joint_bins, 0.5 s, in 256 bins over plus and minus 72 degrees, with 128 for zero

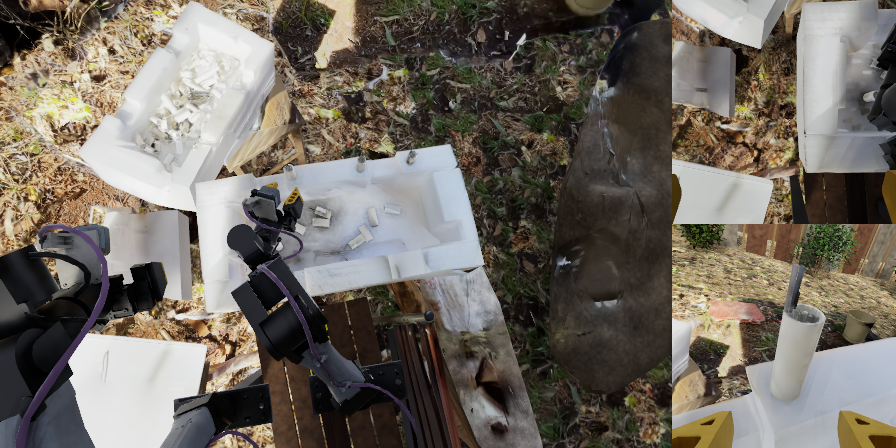R joints 29 128 50 65 56 0, 463 -55 134, 87 -47 -13, -44 -88 18, 46. L joints 12 77 98 -84 6 11, 275 194 385, 47 0 -88, 0 -100 0, 93. Camera 167 -130 973, 23 -3 -97, -16 -99 0

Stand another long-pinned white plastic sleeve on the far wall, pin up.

124 99 122 60 114 93 128 128 128 128 128 128 128 255
